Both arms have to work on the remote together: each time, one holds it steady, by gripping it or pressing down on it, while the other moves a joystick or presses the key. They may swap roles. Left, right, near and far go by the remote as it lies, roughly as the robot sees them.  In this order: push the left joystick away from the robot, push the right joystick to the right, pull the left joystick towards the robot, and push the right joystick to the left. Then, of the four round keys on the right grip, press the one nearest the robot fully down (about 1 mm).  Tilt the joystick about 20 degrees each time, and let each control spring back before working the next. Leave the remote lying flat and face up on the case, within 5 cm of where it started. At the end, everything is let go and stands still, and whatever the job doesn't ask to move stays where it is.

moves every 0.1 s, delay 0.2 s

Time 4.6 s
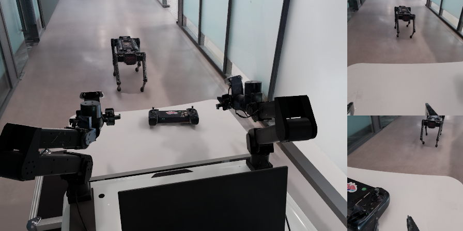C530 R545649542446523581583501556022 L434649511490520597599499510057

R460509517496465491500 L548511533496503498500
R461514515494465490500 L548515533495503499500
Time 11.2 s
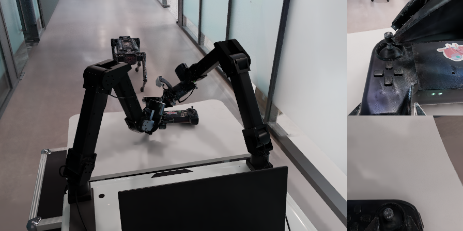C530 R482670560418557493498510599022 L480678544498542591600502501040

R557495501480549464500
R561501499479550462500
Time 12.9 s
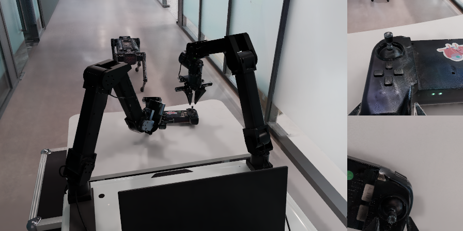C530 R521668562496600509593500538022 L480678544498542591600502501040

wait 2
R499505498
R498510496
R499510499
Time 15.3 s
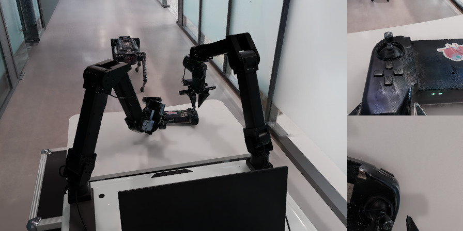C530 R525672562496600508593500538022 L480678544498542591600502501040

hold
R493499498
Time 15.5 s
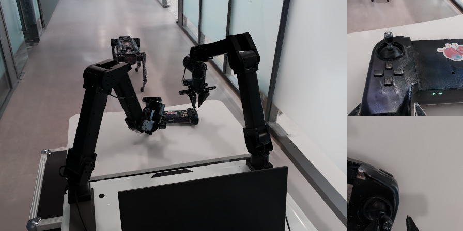C530 R525672562497600508593500538022 L480678544498542591600502501040

R486498496
R487493495
R491488494
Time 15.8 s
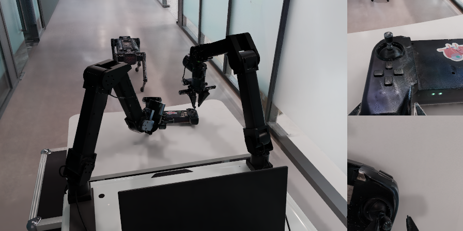C530 R524671562497599510593499538022 L480678544498542591600502501040

R487487494500494505500
R479489494502487510500
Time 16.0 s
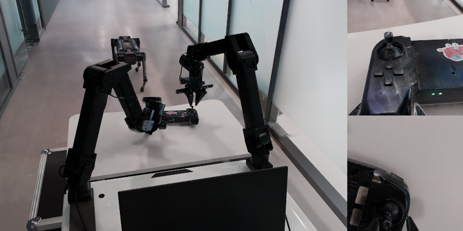C530 R522669562497599511592499538022 L480678544498542591600502501040

R463492493507473521500
R452494494511462530500
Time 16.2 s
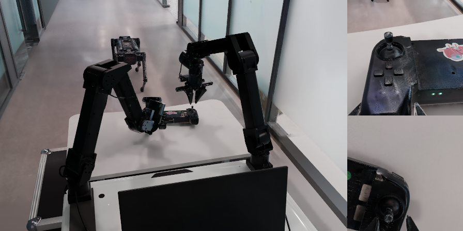C530 R521667562495599512591499541022 L480678544498542591600502501040

R442497495515453536500
R436498496518449539500
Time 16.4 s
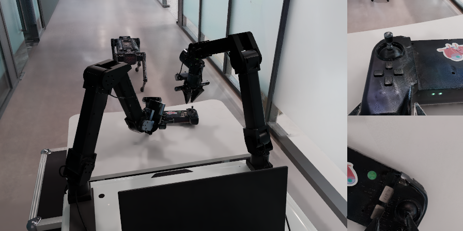C530 R515666561480597515582508556022 L480678544498542591600502501040

R436499495518448539500
R437500493518449539500
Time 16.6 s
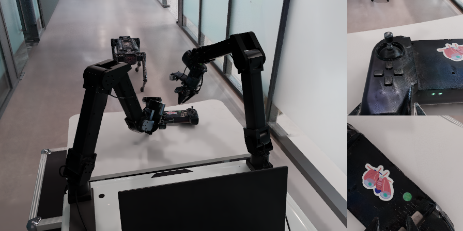C530 R506666561456588515561517578022 L480678544498542591600502501040

R447505490514459531500
R454505490511468525500
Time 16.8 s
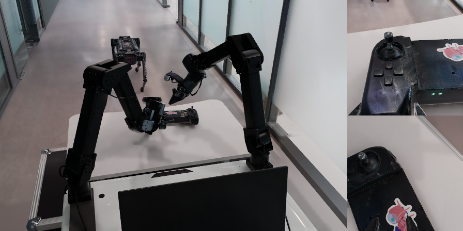C530 R495667562433574508530517594022 L480678544498542591600502501040

R465504492506481516500
R475506491501490509500
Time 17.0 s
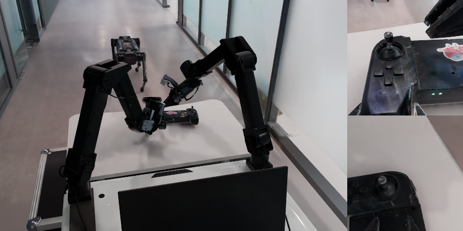C530 R487670561422562497505512599022 L480678544498542591600502501040

R486502492499496505500
R492498493498497504500
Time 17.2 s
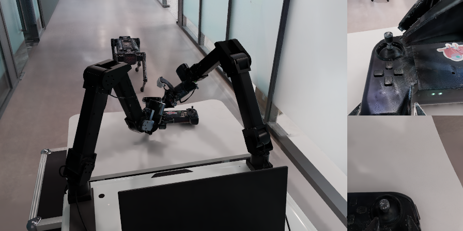C530 R481672561418557492495507600022 L480678544498542591600502501040

R495497494498497503500
R496496493498497503500
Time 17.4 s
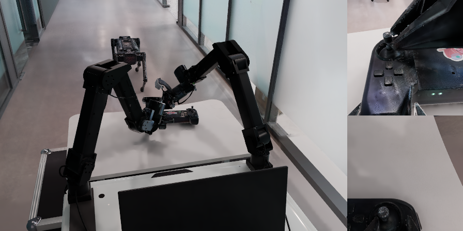C530 R480673561418556491494506600022 L480678544498542591600502501040

R496497493498497503500
R496497493498497503500
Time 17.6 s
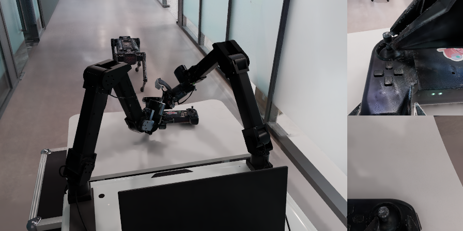C530 R480673561418556491494506600022 L480678544498542591600502501040

R496497494498498503500
R498499496
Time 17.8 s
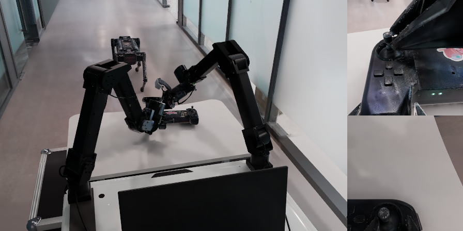C530 R479672560417555491493507600022 L480678544498542591600502501040

R499500498
R500501498
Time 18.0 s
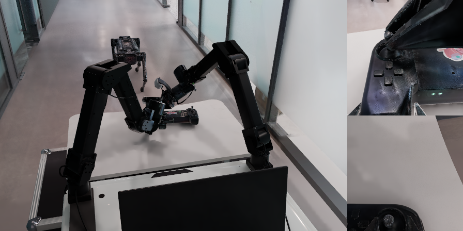C530 R479672560416554490492507599022 L480678544498542591600502501040

hold
hold
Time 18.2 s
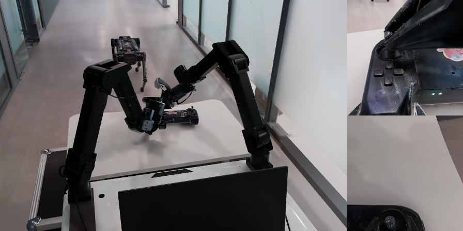C530 R478672559416553489492507599022 L480678544498542591600502501040

hold
hold
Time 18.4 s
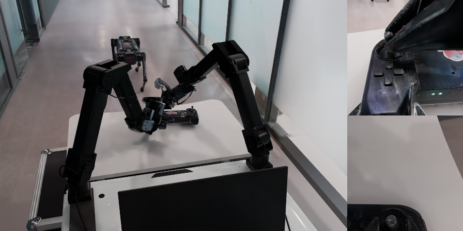C530 R478672559416553489492508599022 L480678544498542591600502501040

R500499496
R500499492
R499497491
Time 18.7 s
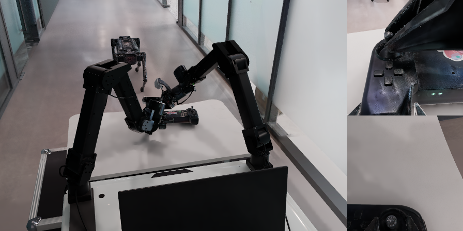C530 R478672559416553489492508599022 L480678544498542591600502501040

R499494493
R500495493
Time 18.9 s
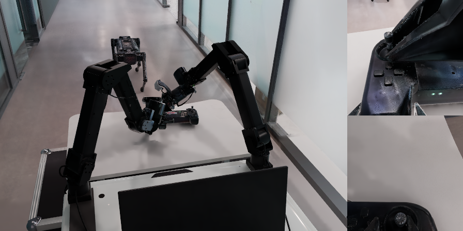C530 R479673557416553488491509599022 L480678544498542591600502501040

R500496493
R500496495
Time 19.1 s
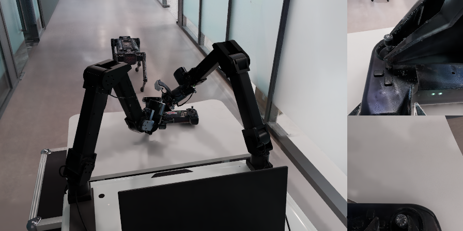C530 R478673556416553488492509599022 L480678544498542591600502501040

R499496497
R499497498
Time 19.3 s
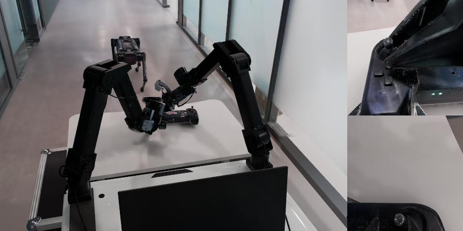C530 R479672555416553489492508599022 L480678544498542591600502501040

R499497498
R499497498
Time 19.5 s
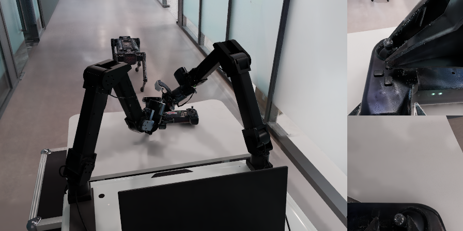C530 R479672555416553489492508599022 L480678544498542591600502501040

R499497498
R499497498
R499498498
R499498499
hold
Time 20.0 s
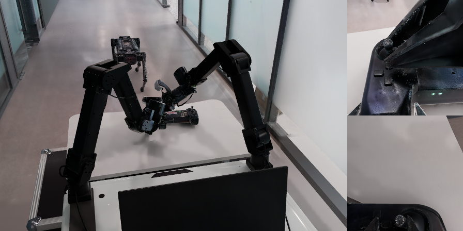C530 R479672555416554489492508599022 L480678544498542591600502501040

hold
hold
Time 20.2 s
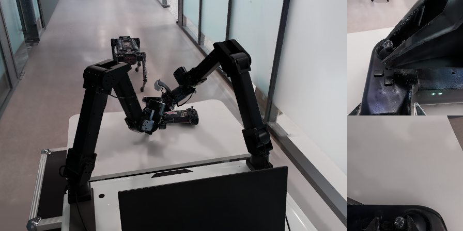C530 R478672554416554489492508599022 L480678544498542591600502501040

R500499507
R500499513
R506497514499502498500
R514497510497505495500
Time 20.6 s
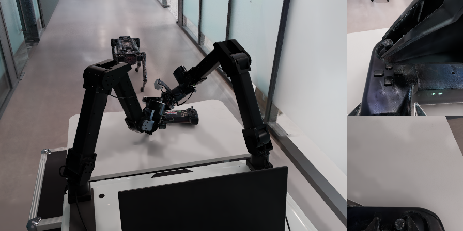C530 R478670556416553489492508599022 L480678544498542591600502501040

R528494508492520484500
R539491509489535473500
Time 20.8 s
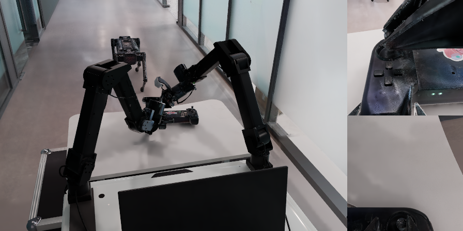C530 R479670557416554489493510599022 L480678544498542591600502501040

R551493510485546465500
R560500508482550461500
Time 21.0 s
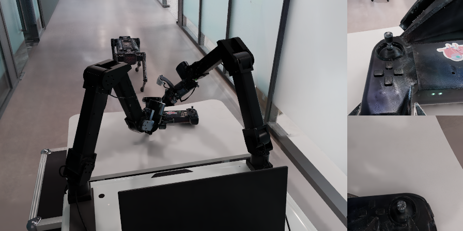C530 R484667558421562496507515599022 L480678544498542591600502501040

R565505507480552460500
R565505505481552460500
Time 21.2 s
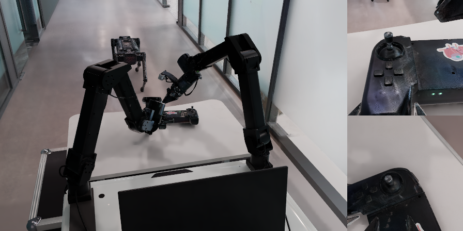C530 R492664559437577509537520591022 L480678544498542591600502501040

R558507503484545465500
R553510501486538470500
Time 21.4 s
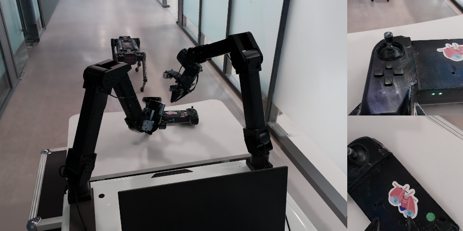C530 R503663560461591515567518572022 L480678544498542591600502501040

R541513501492522481500
R531514502498510490500
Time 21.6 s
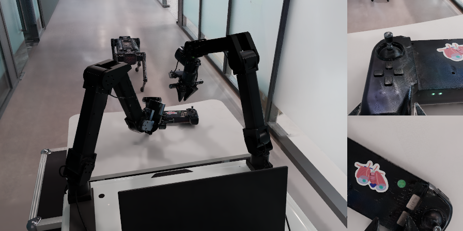C530 R511664561483598512586509550022 L480678544498542591600502501040

R518511504500503495500
R509504505502501497500
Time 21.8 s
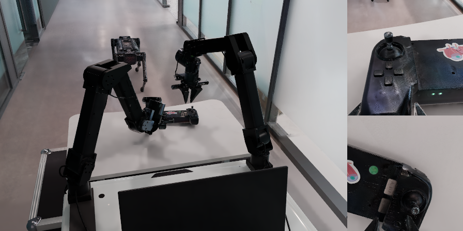C530 R517666560493599507592503539022 L480678544498542591600502501040

R506501506503500497500
R506501505502500497500
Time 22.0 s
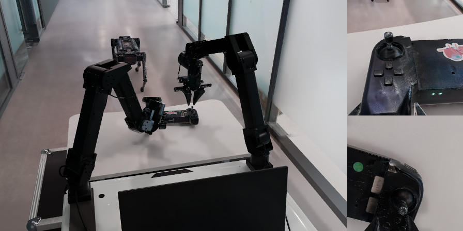C530 R520667560494600506593503537022 L480678544498542591600502501040

R506501504502500497500
R506501504502500497500
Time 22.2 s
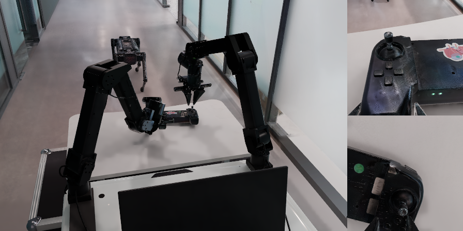C530 R519667560494600507593503537022 L480678544498542591600502501040

R505501504501500497500
R503501502
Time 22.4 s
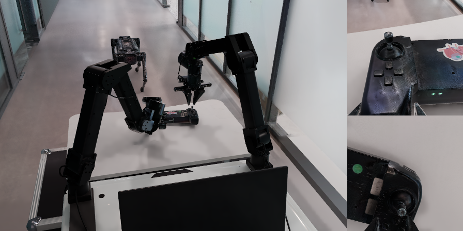C530 R520667560495600507593502537022 L480678544498542591600502501040

R502501501
R501502500
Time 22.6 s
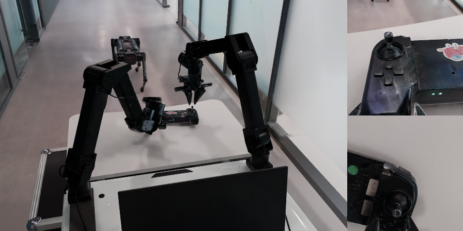C530 R521667561496600508593500537022 L480678544498542591600502501040

hold
hold
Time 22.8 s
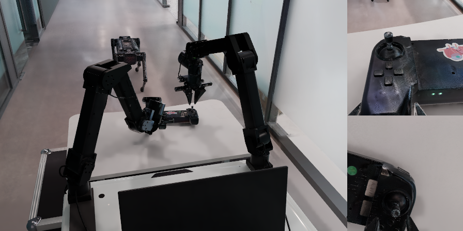C530 R521667561496600509593500537022 L480678544498542591600502501040

hold
hold
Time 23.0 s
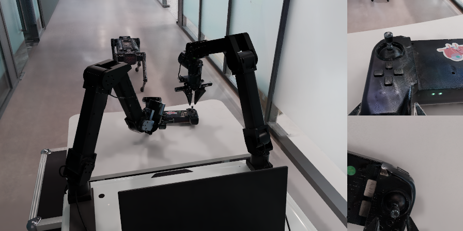C530 R521667561497600508593500538022 L480678544498542591600502501040

R500505501
R500510501
R498512500
R497511500
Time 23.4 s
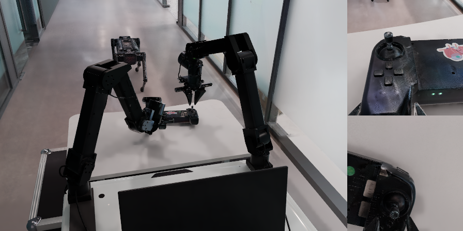C530 R521668561497600508593500538022 L480678544498542591600502501040

R493506499
R491502498
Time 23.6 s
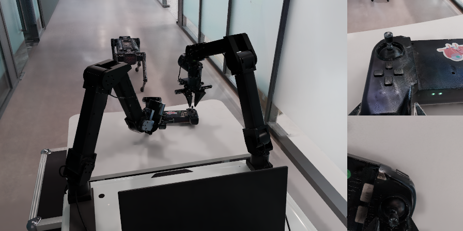C530 R521670561497600508593500538022 L480678544498542591600502501040

R491501497
R491500498
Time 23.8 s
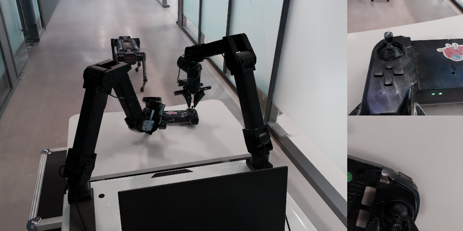C530 R520671561497600508592500538022 L480678544498542591600502501040

R491500498
R492500498
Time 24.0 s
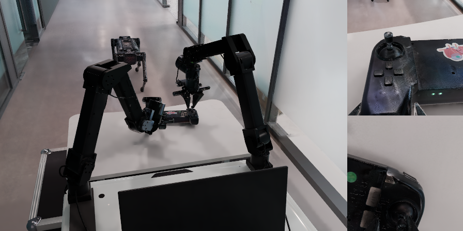C530 R519672560498600508592498538022 L480678544498542591600502501040

R494500498
R495500497
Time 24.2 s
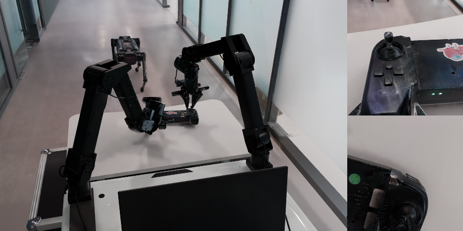C530 R518672560499600509593498538022 L480678544498542591600502501040

R495500497
R495500498
